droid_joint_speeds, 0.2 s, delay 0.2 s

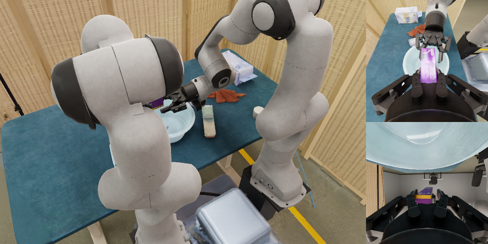R joints -2 8 9 -150 99 108 -22, 409 18 180, 14 97 -22, -99 14 0, 56. L joints -26 -11 16 -148 -47 132 70, 419 78 210, -1 -59 -81, -100 1 1, 37. Camera -351 362 942, 60 -35 -72, -51 -86 0

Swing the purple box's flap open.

[-0.05, -0.03, -0.09, -0.04, -0.13, -0.07, 0.00, 0.34, 0.00, -0.01, 0.00, -0.01, 0.00, 0.00, 0.00, 0.57]
